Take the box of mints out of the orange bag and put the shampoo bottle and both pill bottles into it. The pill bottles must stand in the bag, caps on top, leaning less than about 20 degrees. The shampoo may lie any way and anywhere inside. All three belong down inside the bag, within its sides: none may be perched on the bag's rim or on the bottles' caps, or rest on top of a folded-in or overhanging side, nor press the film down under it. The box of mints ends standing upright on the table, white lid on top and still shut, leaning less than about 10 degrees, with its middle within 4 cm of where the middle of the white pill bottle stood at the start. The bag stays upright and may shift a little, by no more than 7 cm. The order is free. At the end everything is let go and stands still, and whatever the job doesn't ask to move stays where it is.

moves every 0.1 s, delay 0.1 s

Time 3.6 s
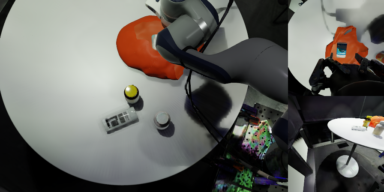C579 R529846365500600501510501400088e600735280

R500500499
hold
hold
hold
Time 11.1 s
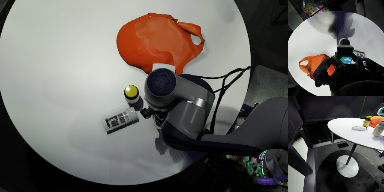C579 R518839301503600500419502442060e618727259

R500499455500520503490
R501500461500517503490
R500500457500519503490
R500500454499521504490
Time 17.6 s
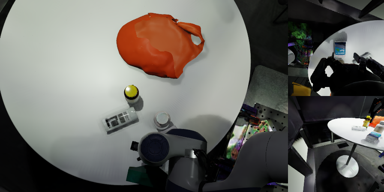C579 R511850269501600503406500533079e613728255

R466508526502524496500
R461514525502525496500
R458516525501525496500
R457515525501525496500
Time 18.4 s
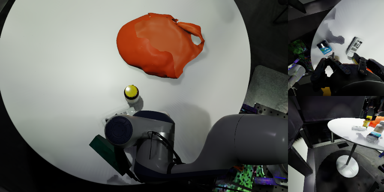C579 R495850284509599507432501573079e597733262

R468513513501516497500
R470513511501515497500
R471512511501514498500
R476512507500510498500
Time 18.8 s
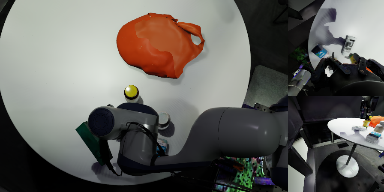C579 R488851289512599507447501585079e589737265

R479512507500508498500
R481512506500507498500
R482512505500507499500
R482512504500506499500
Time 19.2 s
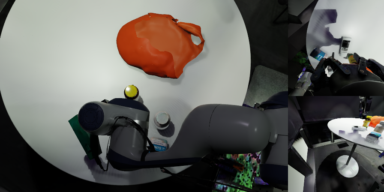C579 R484851292514599507455500589079e584740267

R483512504500506499500
R484512503500506499500
R484512503500506499500
R486512502500504499500
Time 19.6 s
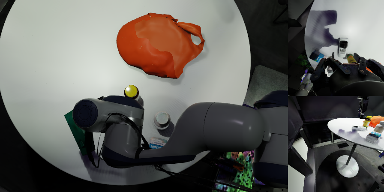C579 R482852294515599507462500592079e582742268

R488511501
R491511499e487510496
R492511498e489508495
R493511496
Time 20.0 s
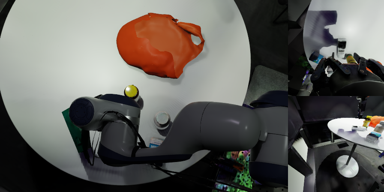C579 R480852296516598508465499594079e580744268

R493511494
R494510495
R495507497
R497504499
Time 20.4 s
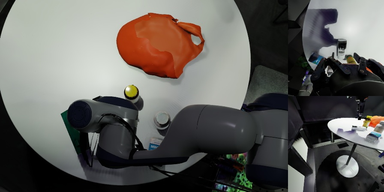C579 R479854295517598508465499594079e578745267

R498500500
hold
R500498500
hold
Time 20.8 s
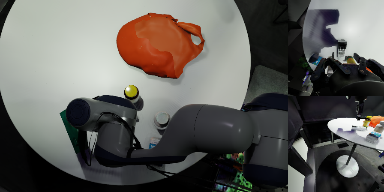C579 R478855295517598506465500594079e577746267

hold
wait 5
R498514498
R494528496
R491538495
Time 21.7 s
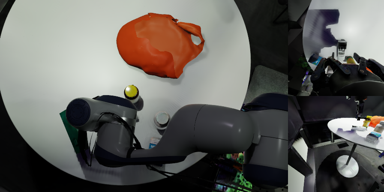C579 R478856294516598506464500593079e576747267

R489544495500499500500
R489544497
R491534499
R492525501e486514494
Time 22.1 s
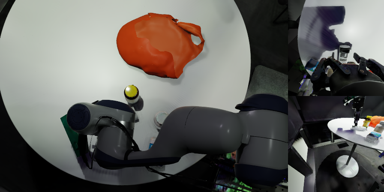C579 R477868293517598506462501593079e572750267

R493514502e490510493
R493508501
R493504500
R494504501
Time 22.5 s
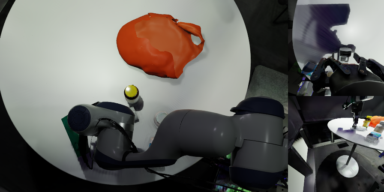C579 R476871293517598506463500593079e571752266

R494504502500500500460
R494504502500500500460
R494504501500500500460
R495504501500500500460
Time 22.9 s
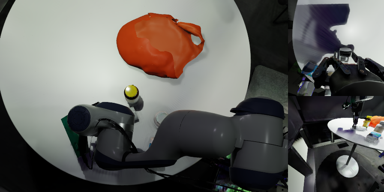C579 R476871293516598506463500593057e570752266

R495504500500500500460
R497503500500500500460
R498503499500500500460
R500504499500500500462
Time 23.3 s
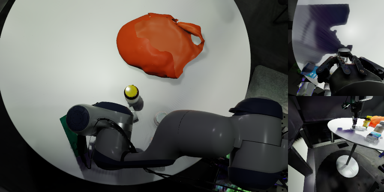C579 R475871293516599506463500593039e570753266

R500504500500500500462
R501503500500500500462
R501503500
R501503500
R501503500
R501503500
R501480500
R501456500
R501433500
R503412500
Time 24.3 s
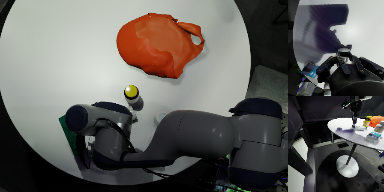C579 R474868293516599506463500593039e570752266

R506424499
R509420500
R512420501500499499490
R518427510500491499490e528476494
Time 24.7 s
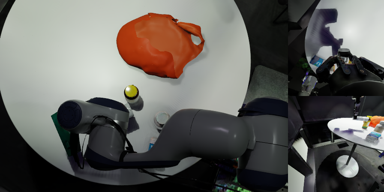C579 R472847293516599506463500593039e575747265

R523433518500484499490
R529451524500478499490
R534467527500476499490
R537481528500474499490
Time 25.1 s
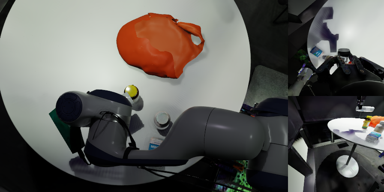C579 R475834299514599508446501584039e580743265

R539488530501473499490
R539490532502472501490
R539489532503472501490
R539488532503472501490
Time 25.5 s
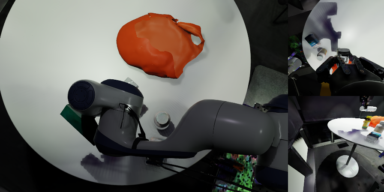C579 R481835306513599510427503569039e584740265

R540487531503472501490
R539487530503472502490
R539487530503471502490
R539487530503471502490
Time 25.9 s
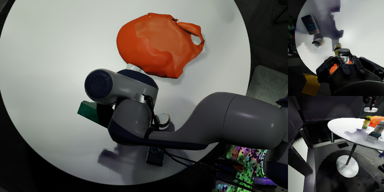C579 R489837316508599512410502543039e591736267

R539487529503471501490
R539488529504471501490
R539488529504471501490
R538489528504471501490
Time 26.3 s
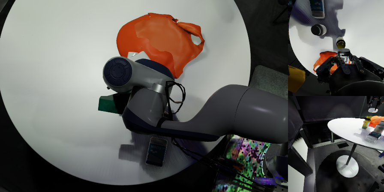C579 R496837324504599514401501516039e597733268

R538488528503471501490
R537488527503471501490
R537488526503471502490
R536489524502472502490
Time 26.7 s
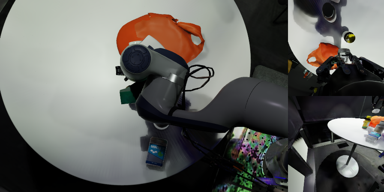C579 R502838333500599515400501490039e601732268

R535490522501472502490
R534490521501472502490
R533490521501472502490
R532490521501472502490
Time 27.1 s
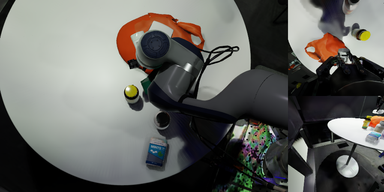C579 R510839341496599515407502463039e605731269

R532490521501471502490
R531490521501471502490
R531490521501471502490
R530490520501472503490
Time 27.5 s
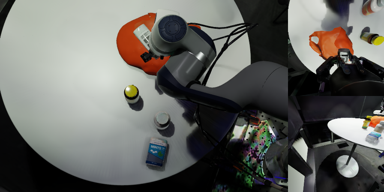C579 R518841350492599513421501438039e607730271

R530490520501472503490
R523489512501480503490
R521489511501481502490
R518489509501482502490
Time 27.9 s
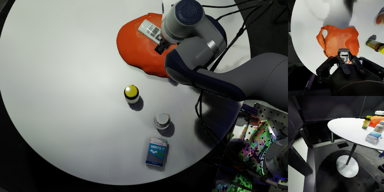C579 R525841358488599509441500420039e609730272

R517490508501483502490
R515490505500488502490
R514491505500489501490
R513491504500490501490
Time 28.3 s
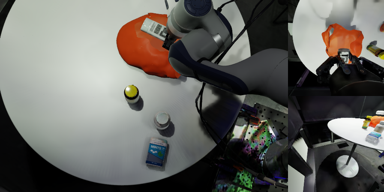C579 R528841361486599508452500412039e609730273

R512492503500490501490
R512492503500491501490
R512492504500492500490
R512492504500492500490
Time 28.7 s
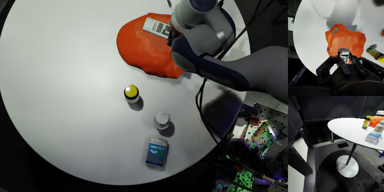C579 R530841363485599507461501408039e610730274

R511492503499493500490
R508491501499495500490
R506490500499497500490
R504489499
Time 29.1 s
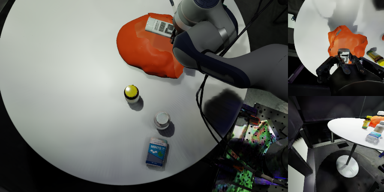C579 R532842364485599506466501406039e610730274

R503489498
R504489498
R504489498
R504490498
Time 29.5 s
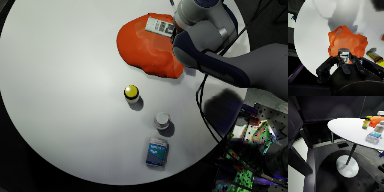C579 R532842364485599506466501406039e610730274

R503491497
R502493496
R501495496
R501498496
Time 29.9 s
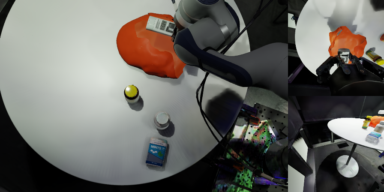C579 R533839365484599505467500406039e611730274

R501501497
R502503498
R502503499
R502502500
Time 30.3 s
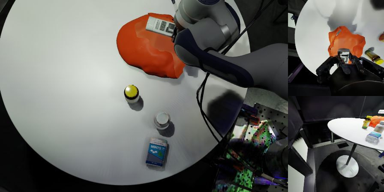C579 R533839364484599505467500406039e611730274

hold
hold
hold
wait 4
R499516501
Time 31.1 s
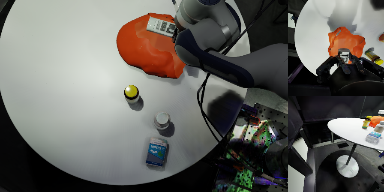C579 R533839364484599505467500406039e611730274

R499530501
R499543502
R495552504500498500490
R491556507499497500490
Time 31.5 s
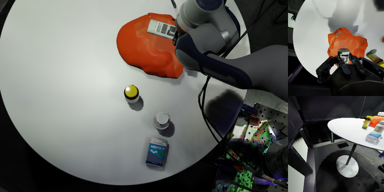C579 R534845363484599506467501406039e610730275

R488554509499496501490
R480546510499490500490
R474539509499484500490
R467528509499479501490
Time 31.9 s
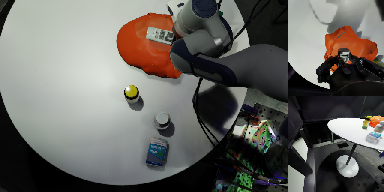C579 R532861363484599505476501403039e602734280

R464520510499477501490
R471514510499483501490
R474512509499484501490
R477511507498485500490
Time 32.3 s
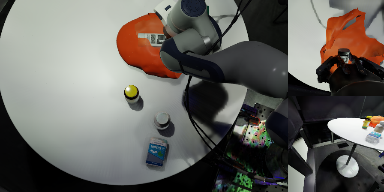C579 R524864365483599503496503400039e597738284

R478510505497485500490
R481510504497489500490
R484511504497491500490
R486512503497493500490
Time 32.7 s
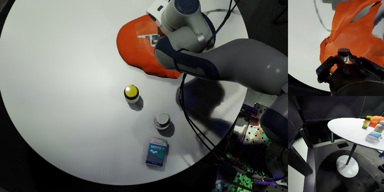C579 R520865365483598502508503400039e595739286

R486513503496493500490
R486513503496493500490
R486514503496493500490
R488512503497495500490
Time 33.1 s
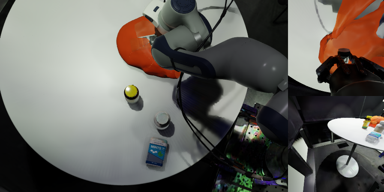C579 R518867366483599501515503401039e594741288

R490510502497497500490
R492508502496498500490
R493507501496499500490
R494506501496499500490
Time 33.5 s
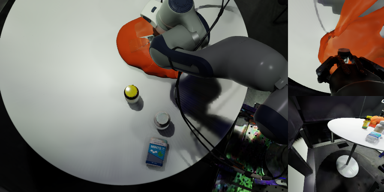C579 R517868366483599500518503402039e592742289

R494506502
R496505502
R497503501
R499502500
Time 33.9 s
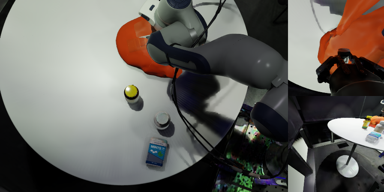C579 R516869366483598497519500402038e591744290

R501502499
R501502498
R502502498
R502501498
R502501498
R502501498
R501501498
R501501498
R501501498
R502501499
R502500499
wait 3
R502500499501501500518
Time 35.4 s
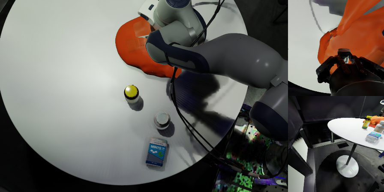C579 R515870366483598496519500402038e591744291

R502500499501501500518
R502500499501501500518
R500499501501501500511
R497495503
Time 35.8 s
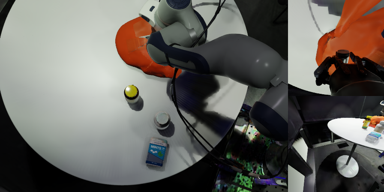C579 R516871365484599496519499402055e591744291

R496494504
R497494503
R497495502
R498496501
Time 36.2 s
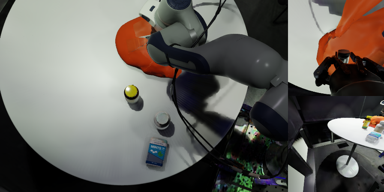C579 R516871366483598497519500402056e591744291

R498498501
R499500500
hold
R507480501
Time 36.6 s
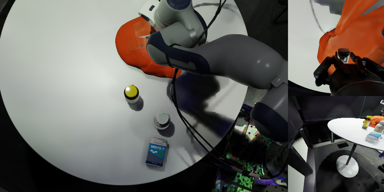C579 R515870366482598497518500402056e591743290

R513459503
R517438502
R520425501
R520426487499498498500
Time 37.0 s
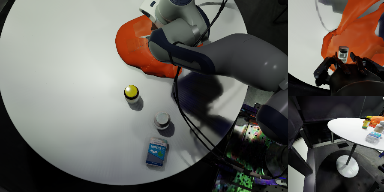C579 R517860367482598498518501402056e595740287

R519433474499497497500
R515458460500496496505
R513480450500496496505
R511497445500496495500
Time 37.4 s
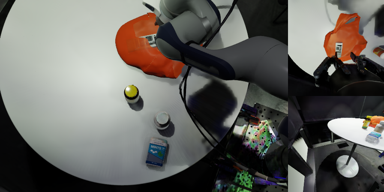C579 R519839360484599498520502402061e604733278

R510505443500495495500
R510505445501495495500
R509503447501495496500
R509501448502496497506
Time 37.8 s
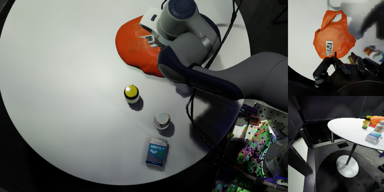C579 R519840346488599497525500403061e608730272

R509501449502496497506
R509501450502496497500
R508501450502496497500
R508501451502495497500
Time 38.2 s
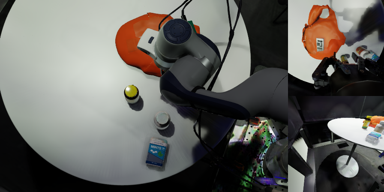C579 R519840331492600497529499404068e613728266

R508501451502495497500
R508501451502495497506
R508501451502496497506
R509501454502496497500
